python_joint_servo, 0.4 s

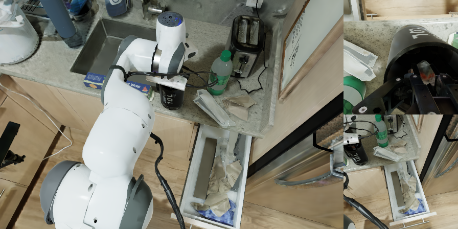R joints 5 38 5 -70 -4 111 0, 743 114 154, 5 0 -100, -17 99 0, 20. Camera 274 -125 942, 39 20 -90, 46 -89 0
arm.servo_j([0.090, 0.664, 0.094, -1.224, -0.074, 1.935, 0.002])
arm.gripper.move(0.020)

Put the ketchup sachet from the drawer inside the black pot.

arm.servo_j([0.089, 0.658, 0.095, -1.236, -0.072, 1.939, 0.001])
arm.gripper.move(0.000)
